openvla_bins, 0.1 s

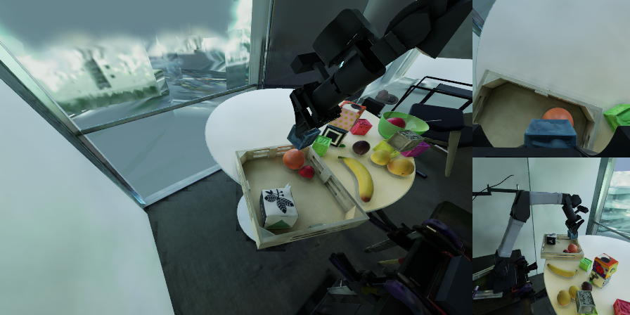R 194 -71 418, -25 25 94, 87 -36 33, 46. Camera 423, 0 -69 -72

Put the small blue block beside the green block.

135 128 129 127 132 131 121
